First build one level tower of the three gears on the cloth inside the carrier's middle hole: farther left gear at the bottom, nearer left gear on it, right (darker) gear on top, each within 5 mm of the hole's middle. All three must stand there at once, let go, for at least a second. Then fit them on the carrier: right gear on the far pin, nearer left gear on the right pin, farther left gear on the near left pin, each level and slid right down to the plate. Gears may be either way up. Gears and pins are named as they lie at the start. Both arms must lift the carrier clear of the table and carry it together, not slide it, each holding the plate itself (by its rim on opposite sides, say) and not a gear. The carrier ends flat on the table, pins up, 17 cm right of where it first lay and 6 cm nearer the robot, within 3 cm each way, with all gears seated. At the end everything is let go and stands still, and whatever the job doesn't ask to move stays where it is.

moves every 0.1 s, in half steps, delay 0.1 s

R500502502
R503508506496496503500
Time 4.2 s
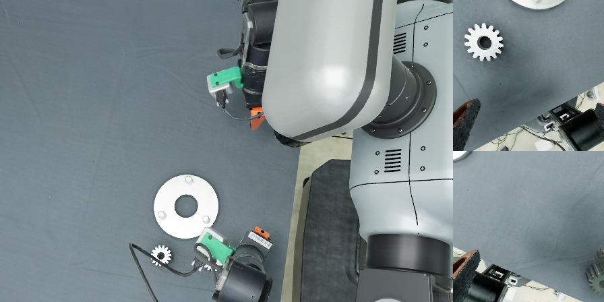C572 R513721346492598480485519597091 L510725272503595531551472581091

R508518511493492507500
R514528522491492510500
R523532531491488510500
R527536542494486513500
R533534553497484517500
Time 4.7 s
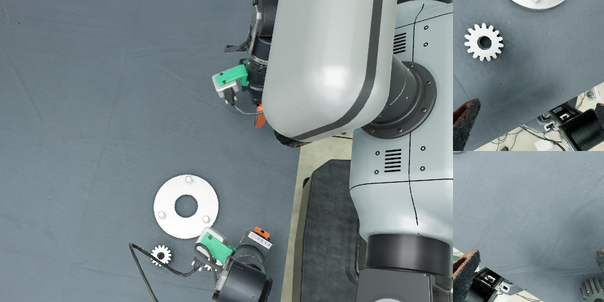C572 R514726349485595472472524593091 L510725272503595531551472581091

R541532562501482518500
R544528568505480519500
R548522567510478521500
R550514567513476518500
R549508561515476516500
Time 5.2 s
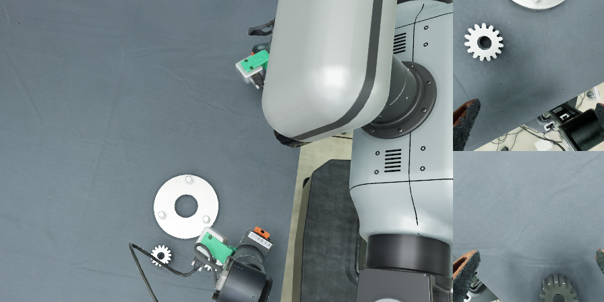C572 R522732361473591469448513584091 L510725272503595531551472581091

R539504552515480514500
R535500539512484510500
R524500524507490505500
R514500512
R503500506
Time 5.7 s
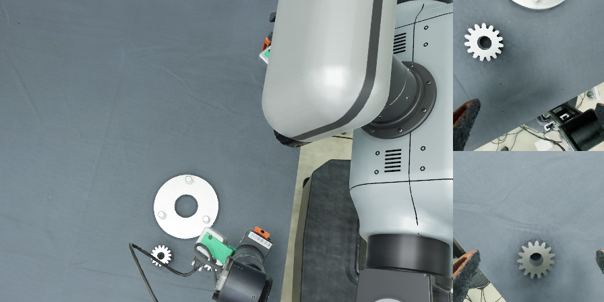C572 R529733370468591472435501576091 L510725272503595531551472581091

hold
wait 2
L492502501500502502500
L466510506501508508500
L433518511503514518500
L400524511502518526500
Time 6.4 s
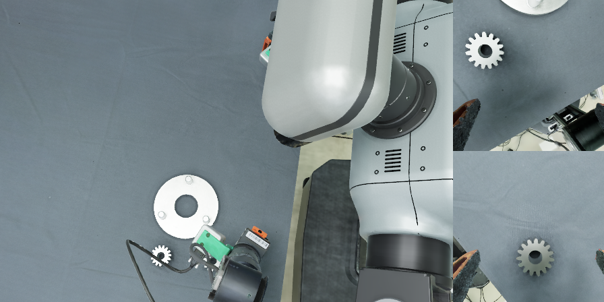C572 R529733371468591472435500576091 L508726272503595531554472579091

L381526506501520530500
L368524498500522535500
L368520488498522535500
L379514482495518531500
L401508480494512525500
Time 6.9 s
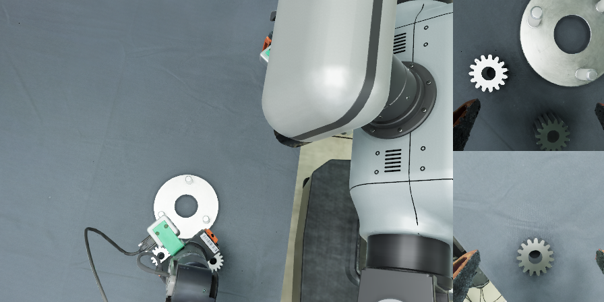C572 R529733371468591472435500576091 L481732275485593535577488563091

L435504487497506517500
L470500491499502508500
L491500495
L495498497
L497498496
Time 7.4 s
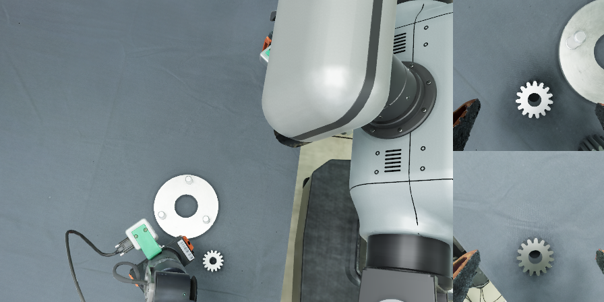C572 R529733371468591472435500576091 L467733272476591534581500558091

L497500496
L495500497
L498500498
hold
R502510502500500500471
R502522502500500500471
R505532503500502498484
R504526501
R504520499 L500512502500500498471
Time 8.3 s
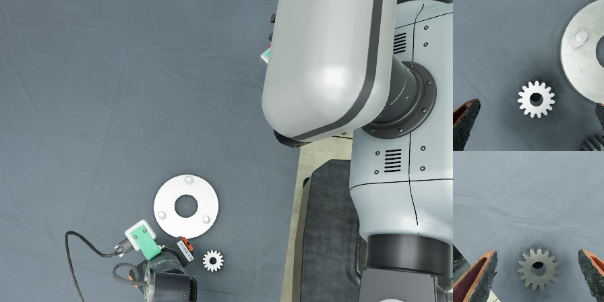C572 R530736372468591473435500576063 L467733272476591534581500558091

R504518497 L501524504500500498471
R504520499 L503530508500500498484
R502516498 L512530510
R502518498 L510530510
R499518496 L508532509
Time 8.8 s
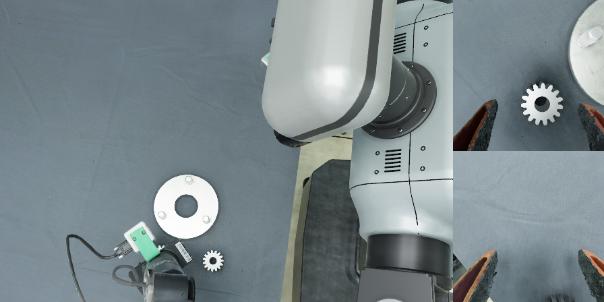C572 R530740372468591473435500576063 L466738271475591533581501559063

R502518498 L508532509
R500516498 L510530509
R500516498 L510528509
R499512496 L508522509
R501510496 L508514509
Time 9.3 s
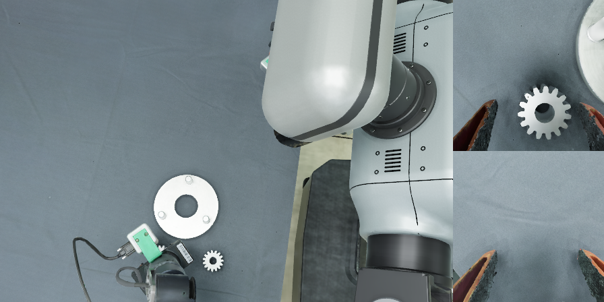C572 R531744372468591473435500576063 L466744272475591533581500559063

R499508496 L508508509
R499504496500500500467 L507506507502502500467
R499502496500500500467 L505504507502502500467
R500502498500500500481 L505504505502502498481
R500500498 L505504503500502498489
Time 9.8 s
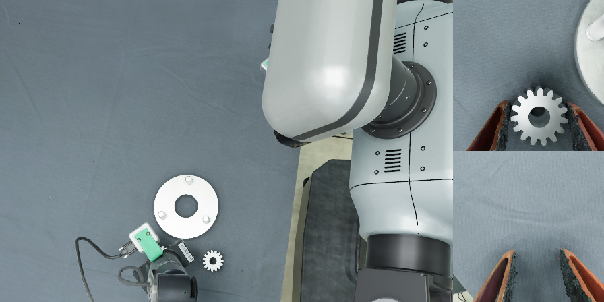C572 R531745372468591472435500576032 L466745272475591534581500558042

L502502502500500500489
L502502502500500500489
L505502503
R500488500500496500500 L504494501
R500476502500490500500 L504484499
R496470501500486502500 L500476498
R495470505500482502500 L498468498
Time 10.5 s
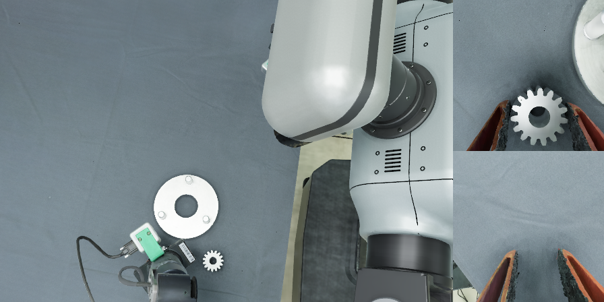C572 R531743371470591471431501573030 L468745272477591534581499558042

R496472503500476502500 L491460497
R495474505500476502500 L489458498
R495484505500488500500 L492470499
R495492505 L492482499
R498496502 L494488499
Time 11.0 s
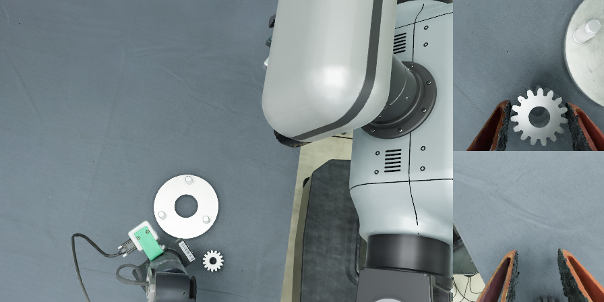C572 R531738371475591466421501561030 L468740272477591534582499558042

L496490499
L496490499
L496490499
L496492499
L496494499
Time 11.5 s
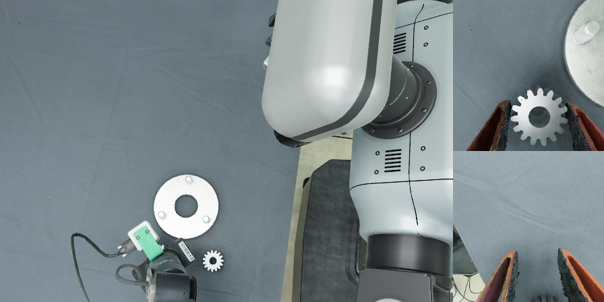C572 R530738372475591466421500561030 L467739272476591534582499558042

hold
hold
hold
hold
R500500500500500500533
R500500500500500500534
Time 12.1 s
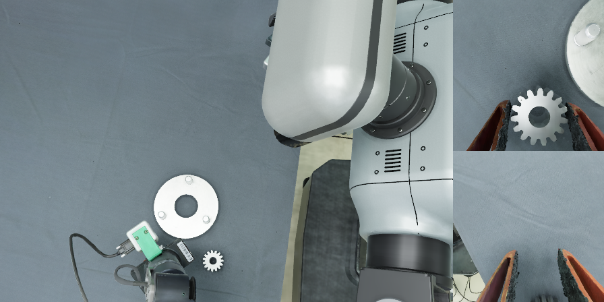C572 R530738372475591466421500561037 L467738272476591534581500558042

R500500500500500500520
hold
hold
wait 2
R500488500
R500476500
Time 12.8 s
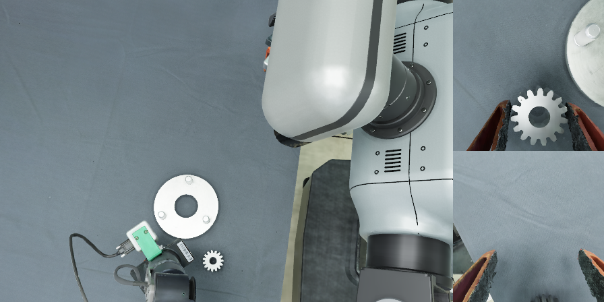C572 R531737371475591466421501561063 L467738272476591534581500558042

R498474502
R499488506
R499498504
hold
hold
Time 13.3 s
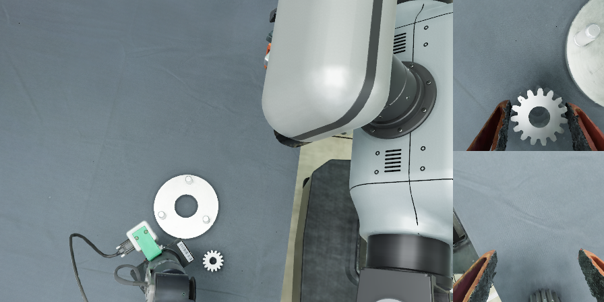C572 R531734371475590466420501561063 L467738272476591534581500558042

hold
R504502511
R510506523
R513508526
R516508532504500499500
R515504530
R516506532
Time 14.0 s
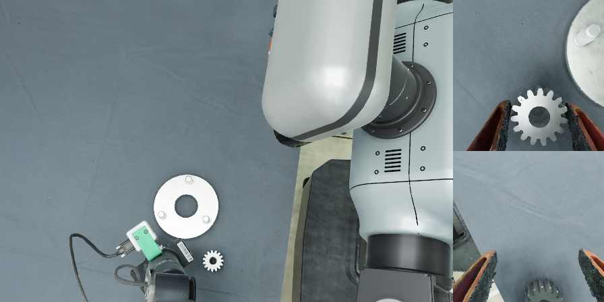C572 R533734375474590465420500560063 L467738272476591534581500558042

R513506530502500498500
R513504526
R509504519
R509504517
R509504517
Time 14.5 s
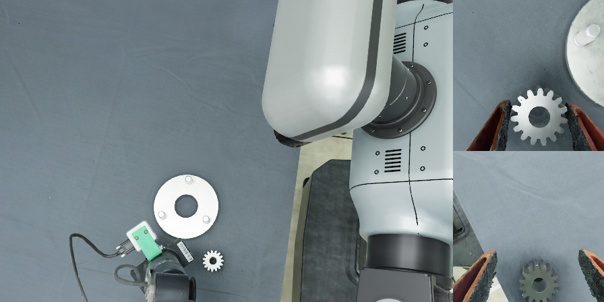C572 R535734380475590465420500559063 L467738272476591534581500558042

R510504521502498500500
R512504520
R511504516
R509504515
R506504513
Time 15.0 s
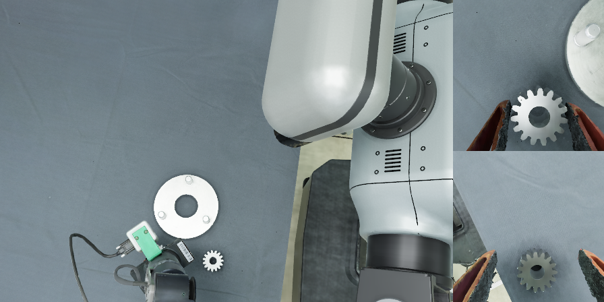C572 R536735383475590465419500558063 L467738272476591534581500558042

R506504513
R508504513
R508504513
R506502513
R506502511
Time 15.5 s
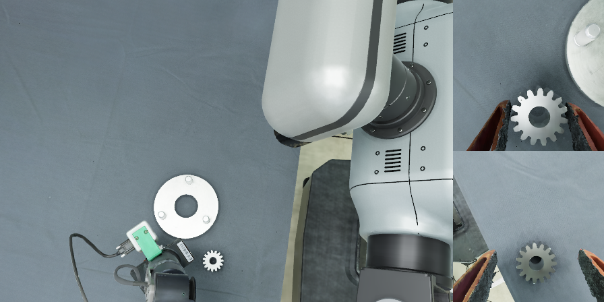C572 R537735385475590465419500558063 L467738272476591534581500558042

R506502511
R506504511
R506504511
R506504511
R506502513502498498500
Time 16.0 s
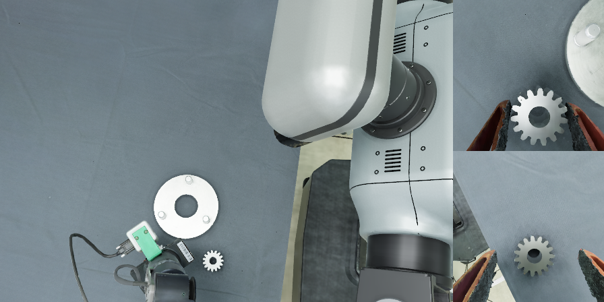C572 R538735387475590465419500558063 L467738272476591534581500558042

R506502511
R503502508
R501502504
R501502504
R501502504
R501502504
hold
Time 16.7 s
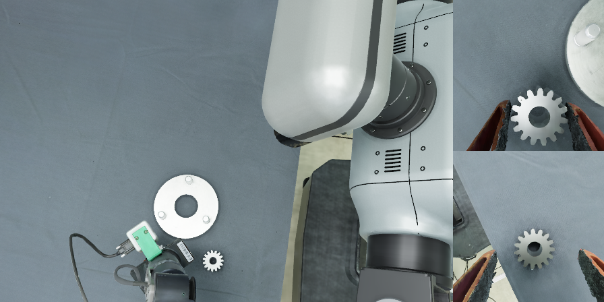C572 R539735389476591466418500558063 L467738272476591534581500558042

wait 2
R500512498
R499524494
R498528490
R500528486
R500528490
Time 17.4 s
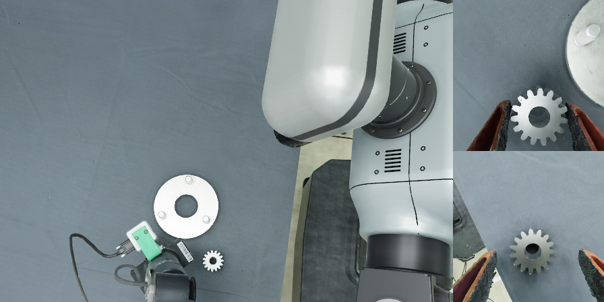C572 R539738389476591466419500558063 L467738272476591534581500558042

R501526492
R501524494
R501520494
R501512494
R501508494498500500500
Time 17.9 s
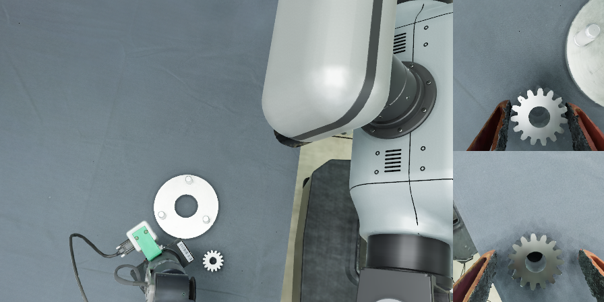C572 R539744388476591466418500558063 L467738272476591534581500558042

R499504496498500500466
R502504498498500500466
R499502496498500500480
R500502498500500500488
R500502498500500500488
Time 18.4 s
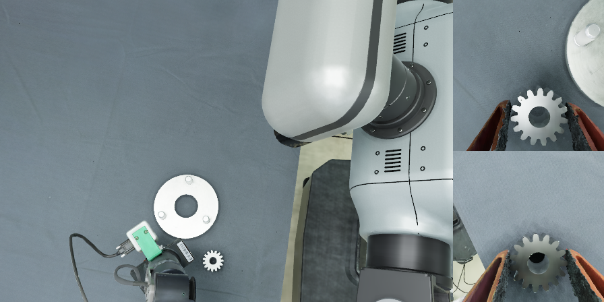C572 R539745388476591466419500558042 L467738272476591534581500558042

R499502496500500500488
R499488496500494500490
R497476496498488500490
R496468499498488502490
R494462501500480502490
R498462500500470502490
R492472501500480502490
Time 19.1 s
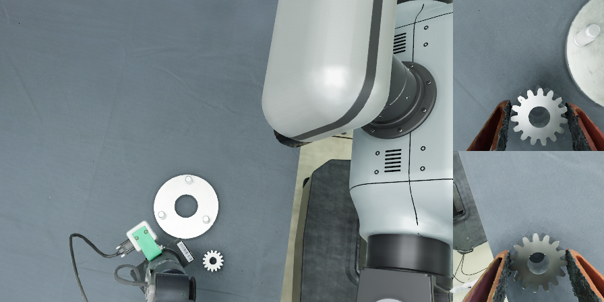C572 R540741387482591462410501544042 L467738272476591534581500558042

R492484501
R496492499
R498494498
R500494498
R500494498
R500496500
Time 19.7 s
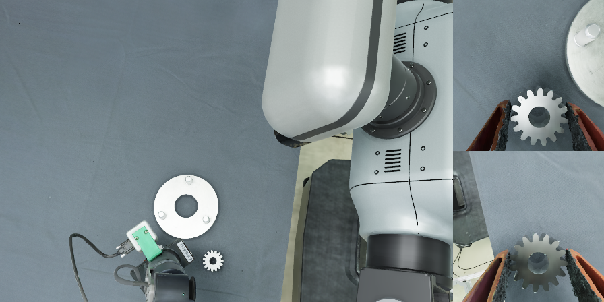C572 R539738387484591461408500540042 L467738272476591534581500558042

hold
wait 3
R495500493
R482504477496502501490
R462510454494502499490
R443512428491500497490
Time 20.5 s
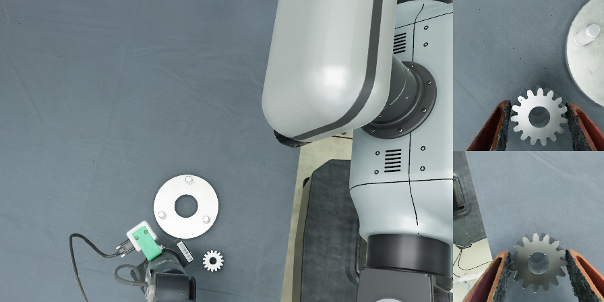C572 R537738386484591462409501541042 L467738272476591534581500558042

R427508405489498498490
R416500388488496500490
R412488377490492500490
R414478373492490501490
R416466372494488503490
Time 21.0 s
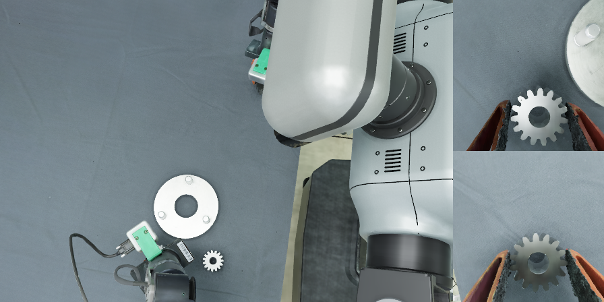C572 R521739365487590458409506541042 L467738272476591534581500558042

R424460377499486504490
R432454388503484508490
R446452400503484508490
R459456416503488508490
R469466438503490508490
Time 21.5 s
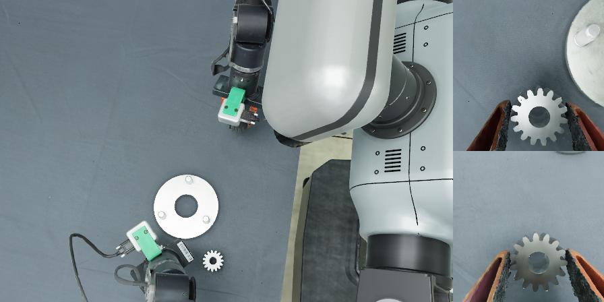C572 R506730341489591459406503533042 L467738272476591534581500558042

R481478461503494506490
R491490481
R497498492
hold
hold
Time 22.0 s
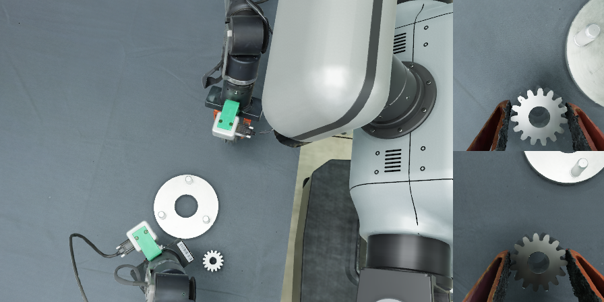C572 R503726334488591460404500529042 L467738272476591534581500558042

hold
hold
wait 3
L500486500500498500490
L502472502
L508468521500496500490
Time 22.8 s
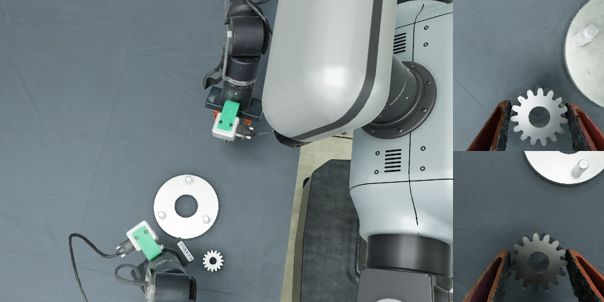C572 R503726334488591460404500529042 L467737272476591534581499559042

L511472539500494502490
L525484563500496502490
L536494579502498502490
L535502573502500500490
L539504575502498498490
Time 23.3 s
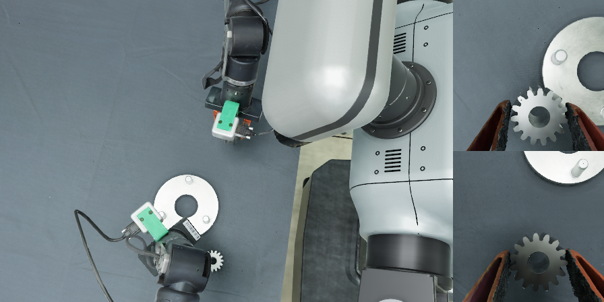C572 R502726334488591460404500530042 L470732279472591531576501565042

L537502575502494498490
L537500575504498499490
L532508568502500500490
L525516551500498500490
L517516538500498500490
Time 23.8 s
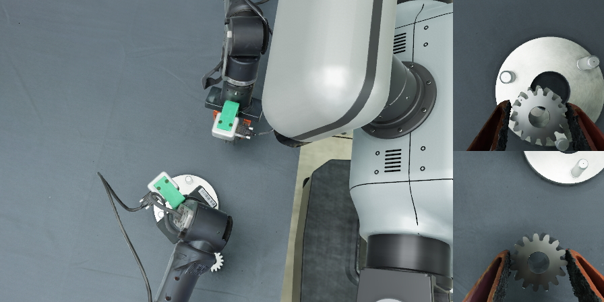C572 R502726334488591460404500530042 L477733295472591530572500569042

L512520522
L506524513
L505524507500498500490
L505522505
L505518505
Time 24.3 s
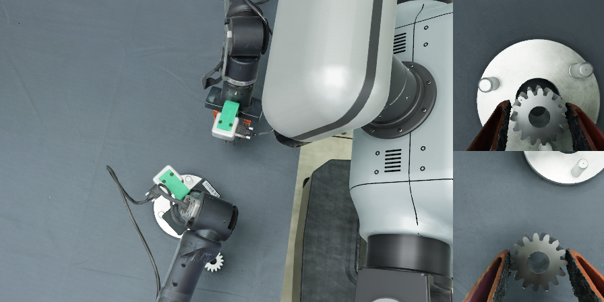C572 R502726334488591460404500530042 L478738298471591529571500570042

L505516507
L505514507
L505512507
L505512507
L503510508
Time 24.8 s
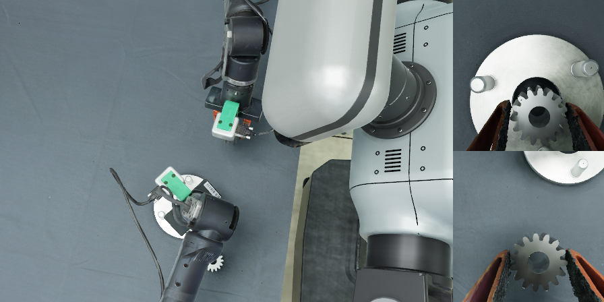C572 R502726334488591460404500530042 L479741298471591529571500571042

L503506508
L503504506
L503502506
L503502506
L503502506
L503502504
hold
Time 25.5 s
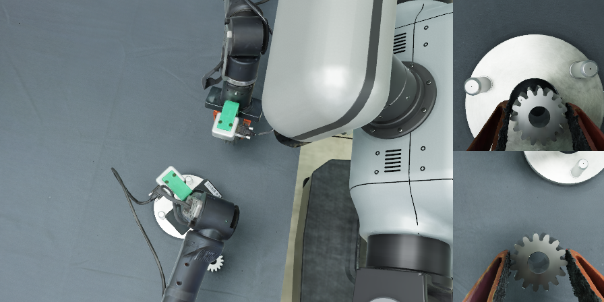C572 R502726334488591460404500530042 L479741299471591529571500570042

hold
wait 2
L498504498
L495506497
L495506495500498500490
L497504492
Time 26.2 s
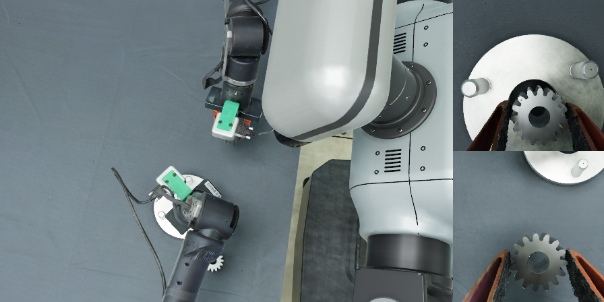C572 R502726334488591460404500530042 L479742299471591530571500570042

L497502494
L497502494
L497502494
L497502496
L497502496
L499500496
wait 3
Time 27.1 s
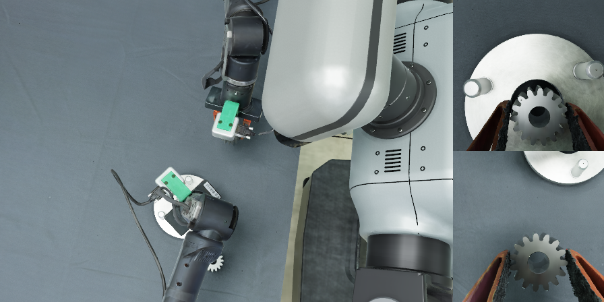C572 R502726334488591460404500530042 L479743299471591529571500571042

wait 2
L500504502
L499508504
L501508504
L501508506
L503508506
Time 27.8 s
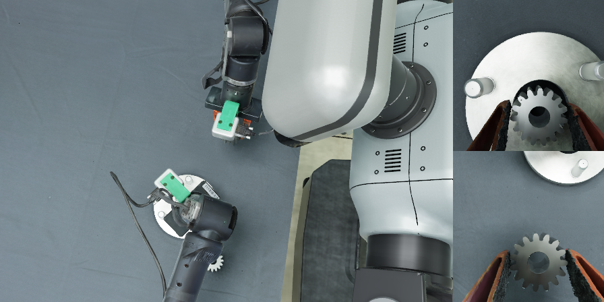C572 R502726334488591460404500530042 L478744298470591528570501571042

L503508506
L505504505
L503500506
L503500506
L503500506
L503500506
L503498506
L503498504
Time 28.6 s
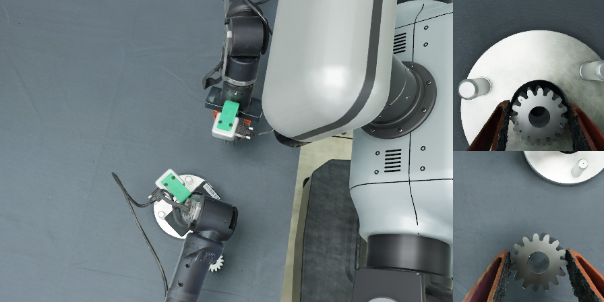C572 R502726334488591460404500530042 L478745299470591529570501571042

hold
hold
hold
L500500502502500498521
L500500500502500498521
L498500498500500500514
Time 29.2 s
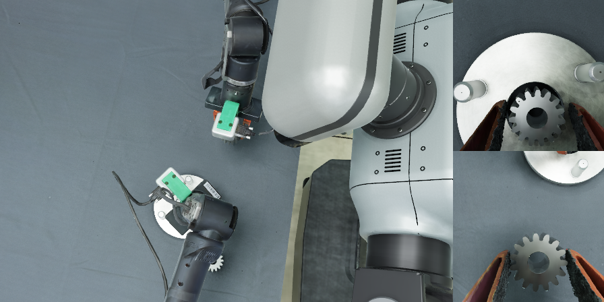C572 R502726334488591460404500530042 L478745300471591530571499571054

L499502496
L499502496
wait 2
L499484496
L499468496
L497452492500498502505
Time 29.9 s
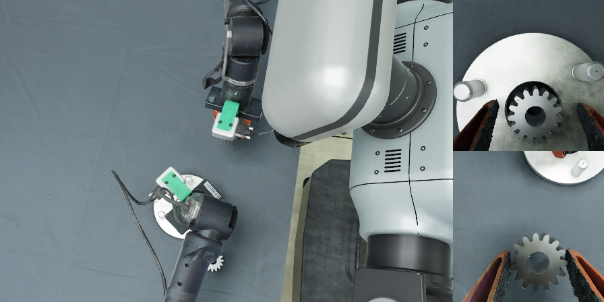C572 R502726334488591460404500530042 L479744300472591530571499570062

L500448486500500502505
L512466465
L520482448
L529496432
L534502425
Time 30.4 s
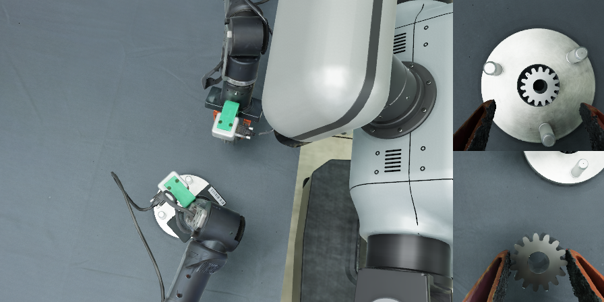C572 R502726334488591460404500530042 L481735295471591531572499570066

L534506427
L531506432
L528504440
L524504449
L519504458
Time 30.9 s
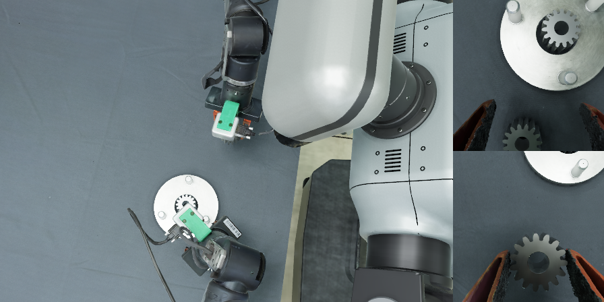C572 R502726334488591460404500530042 L489735279471591530571500570066

L515502467
L512502476
L511504480
L509504484
L510504486
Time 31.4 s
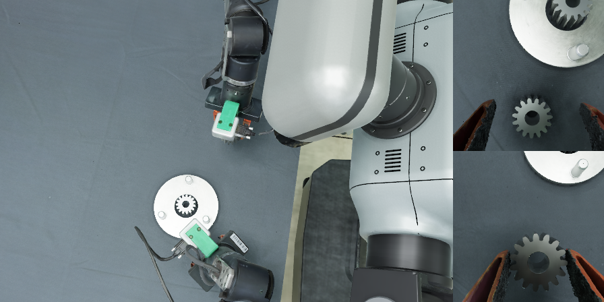C572 R502726334488591460404500530042 L491735273471591530571500570066

L508504488
L508504488
L506502489
L506502489
L505502493
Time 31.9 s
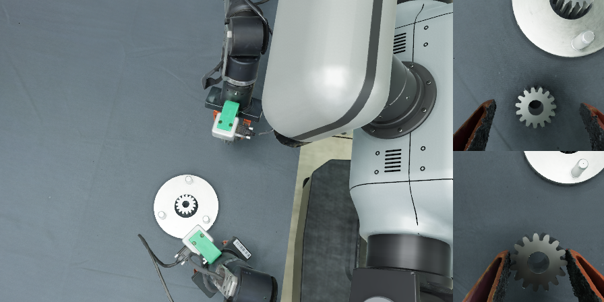C572 R502726334488591460404500530042 L493736271471591530571500571066

L503502495
hold
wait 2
L500514502
L500526502
L502526500
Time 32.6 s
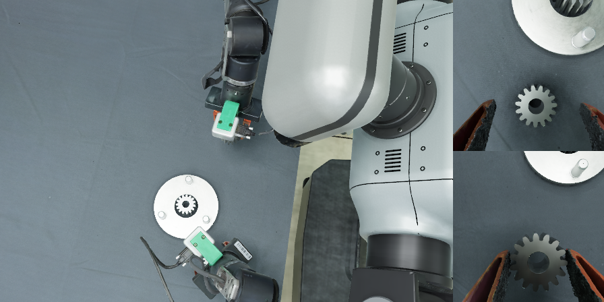C572 R502726334488591460404500530042 L493737270470591530571500570066

L502522500
L500520502
L500520502
L500516502
L501514504
